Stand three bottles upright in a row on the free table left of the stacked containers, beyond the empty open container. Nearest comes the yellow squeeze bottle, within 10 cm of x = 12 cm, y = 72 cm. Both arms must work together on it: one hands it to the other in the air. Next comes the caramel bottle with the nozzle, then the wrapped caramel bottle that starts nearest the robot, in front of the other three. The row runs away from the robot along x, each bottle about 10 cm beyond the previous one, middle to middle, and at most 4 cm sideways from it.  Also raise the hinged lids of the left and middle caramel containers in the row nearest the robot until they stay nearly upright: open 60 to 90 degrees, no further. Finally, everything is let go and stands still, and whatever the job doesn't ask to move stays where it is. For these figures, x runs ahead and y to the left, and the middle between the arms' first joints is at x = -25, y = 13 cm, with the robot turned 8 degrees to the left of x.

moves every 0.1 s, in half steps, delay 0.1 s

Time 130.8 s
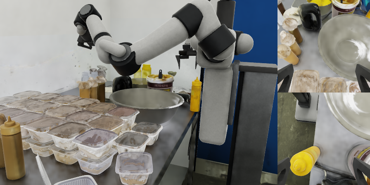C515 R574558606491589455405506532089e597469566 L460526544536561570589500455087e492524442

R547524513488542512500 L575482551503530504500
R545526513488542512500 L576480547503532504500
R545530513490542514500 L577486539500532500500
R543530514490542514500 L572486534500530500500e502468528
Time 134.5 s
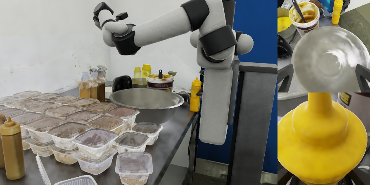C515 R588596610413549488486499599055e611507577 L488521558561561550563499423087e493510453

hold
hold
hold
hold
hold
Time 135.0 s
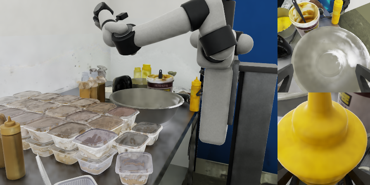C515 R587596610413549488486499599055e611507577 L488521558561561550563499423087e493510453

R502488500
R504472499498498498490
R500444500499496496490
R494422503501494496490
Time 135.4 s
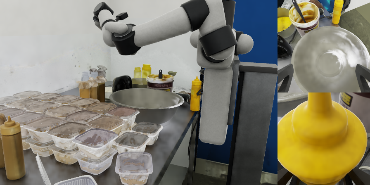C515 R588594609414550486485502599055e611504576 L488521558561561550563499423087e493510453

R472400502504490499490
R453390495503486504490
R429390488503480508490
R421392484505478507490
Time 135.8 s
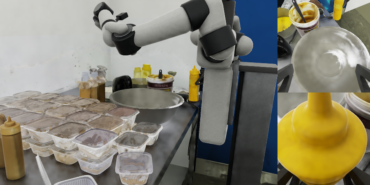C515 R581576607416550478477503597055e611487571 L488521558561561550563499423087e493510453

R417404472503476506490
R416410468503476504490
R409420463503476504490
R407428460503476504490
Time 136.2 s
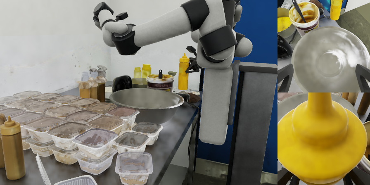C515 R564559601420548464460502592055e611473565 L488521558561561550563499423087e493510453

R401444458502478502490
R395456461504480501490e480472489
R390470458502482502490e476484502
R394488457500484500490
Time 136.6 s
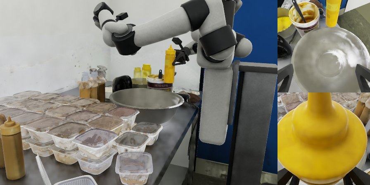C515 R542548592426547452446500584055e608467561 L488521558561561550563499423087e493510453

R397500451500484498490
R393498447500484500490
R394502439498486502490
R397506437498488502490
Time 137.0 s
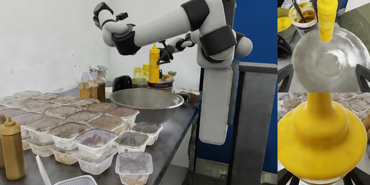C515 R520547582433549445436500577055e605468565 L488521558561561550563499423087e493510453

R411506437498490500490
R424504441496492501490
R444504454496494503490
R456502462
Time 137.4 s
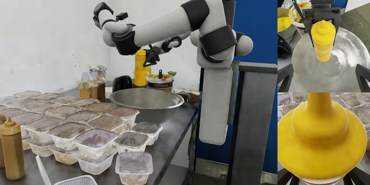C515 R502549571437549440431500572055e602475571 L488521558561561550563499423087e493510453

R472500474e489512510
R481494481498498502490e492504503
R491494491
R496494499
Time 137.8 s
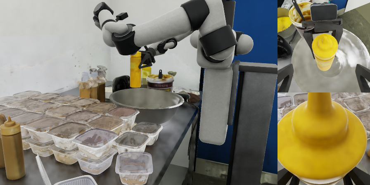C515 R497550566438549438429500571055e600478574 L488521558561561550563499423087e493510453

R496494499
R496494499
R496492499
R496492499
R498494498
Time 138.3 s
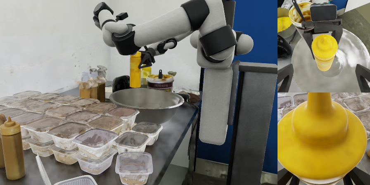C515 R497550566438549438429500571055e600479574 L488521558561561550563499423087e493510453

R498496498
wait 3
L509512509
L521522517
L539542529
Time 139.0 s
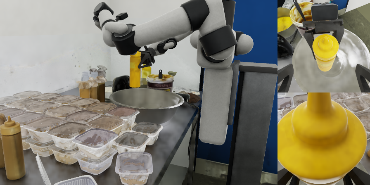C515 R497550566438548438430501571055e600479574 L488522559561561551564500423087e493510453

L552554537
L552550535e505516519
L541538528e504510516
L525520518
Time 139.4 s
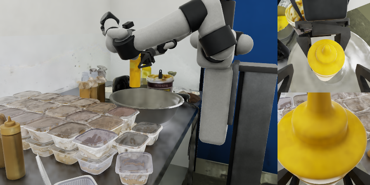C515 R497550566438548438430501571055e600479574 L495531564561562550564499423087e494514455

L518510513
L511508508500502502460
L509508505500502500460
L507504503500502500460
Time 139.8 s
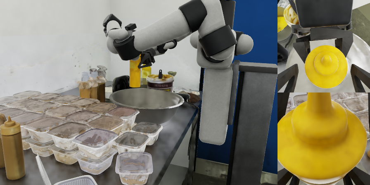C515 R497550566438548438430500571055e600479574 L498534567561561550564500423064e494514456

L505504503500500500460
L505504503500500500460
L505504503500500500460
L504504501
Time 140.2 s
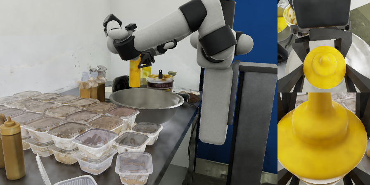C515 R497550566437548439430500572055e600478574 L498534567561561550564500423054e494515456

L504502501
L502502502
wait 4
R502498500500500500536
R502498500500500500536
R500498500500500500531
R501508506500502498511 L500494500
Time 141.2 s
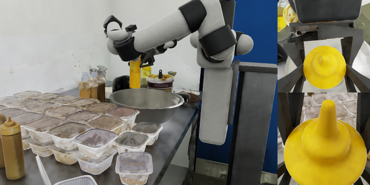C515 R497548565438548438429499571084e600478574 L499535567561561550564499423054e494515456

R503510506 L500494500
R503506504 L500494500
R503506504 L500496500
R501506504
R510498511 L488496490
R517492518 L475494480
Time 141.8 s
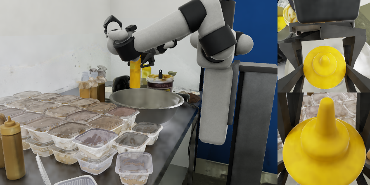C515 R497549565438548438429500571089e600478574 L499535567561561550564500423054e494515456

R527476528 L454490462500496500490
R530458536 L438490449500494500490
R539454545 L422492427500490500490
R543452546 L418494413500490500490
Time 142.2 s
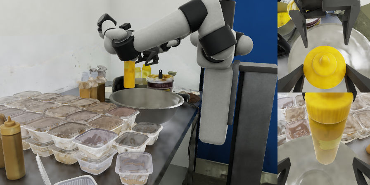C515 R502547570438548438430502571089e601474571 L491533562560562551566500425054e493514452

R537456543 L412496400500486500490
R529460534 L413500396500484500490
R520470523 L421502393500484500490
R515478518 L425500390498482498490
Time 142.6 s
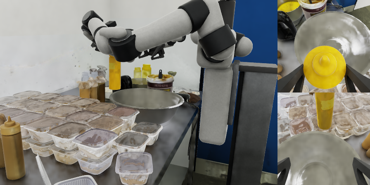C515 R511540579438548438430501571089e604469567 L473531541553562558574501432054e493513435

R507486507 L428500385498480498490
R502490502 L430498385500478500490
R498492498 L436498382500476500490
R498492500 L438498382500474500490
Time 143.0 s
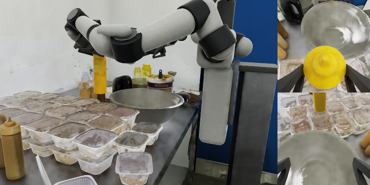C515 R512538581438548438430501571089e604468566 L459531520544562565583500444054e496512419

R498492500 L439500380500470500490
R500492498 L441500379500468500490
R500494500 L447500377500466500490
R500496500 L447502377498464502490
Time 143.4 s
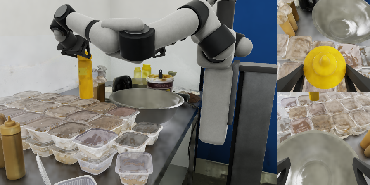C515 R512538581438548438429500571089e604468566 L447530497531561573592499462054e502508404

L451506374498462502490
L453508374500462500490
L456514371498462500490e553468448
L456520371498460502490e552466456
